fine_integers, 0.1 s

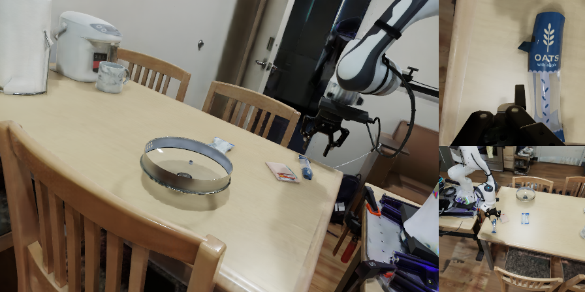R 320 -235 82, 1 0 -100, 98 21 0, 63. Camera 295 729 363, 31 -88 -37, -87 -42 27
31977,-23539,8170,19673,24417,15,6277

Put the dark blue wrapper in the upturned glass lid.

32085,-24909,4881,19427,24743,-9,6241
